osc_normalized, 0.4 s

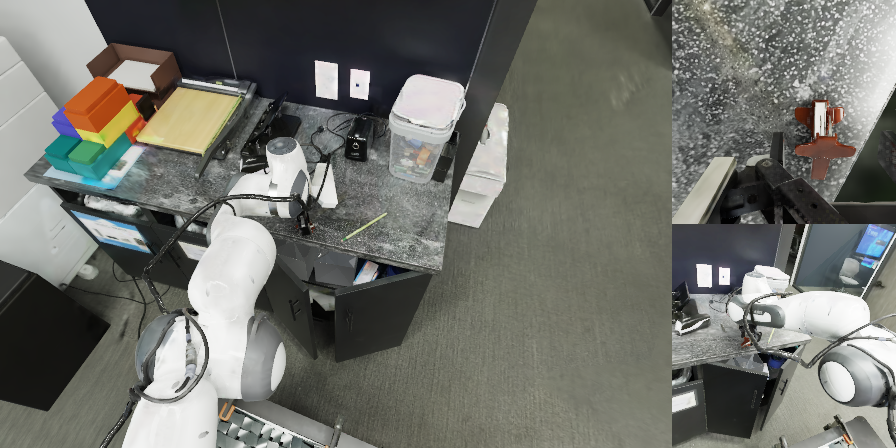R 800 180 105, 12 -5 -99, -85 -52 -7, 61. Camera 237 -153 1017, 53 22 -82, 39 -92 0

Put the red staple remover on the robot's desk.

[0.000, 0.000, 0.000, 0.004, 0.004, 0.000, 0.92]
